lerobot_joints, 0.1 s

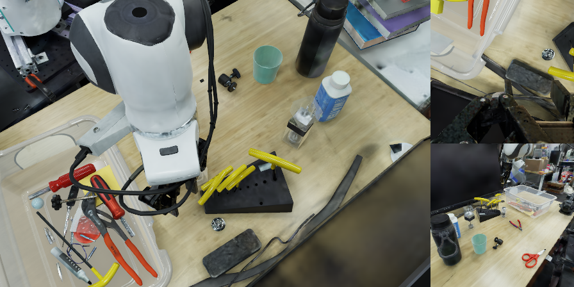R joints 6 29 -16 -98 3 139 -21, 717 -117 223, 20 -13 -97, -15 98 -16, 48. Camera 890 -225 823, -31 33 -89, 73 69 1
{"j1.pos": 5.7, "j2.pos": 28.9, "j3.pos": -15.7, "j4.pos": -97.5, "j5.pos": 3.4, "j6.pos": 138.6, "j7.pos": -21.1, "grip.pos": 54}

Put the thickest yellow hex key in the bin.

{"j1.pos": 10.3, "j2.pos": 24.7, "j3.pos": -13.5, "j4.pos": -104.7, "j5.pos": 4.7, "j6.pos": 145.2, "j7.pos": -17.6, "grip.pos": 55}
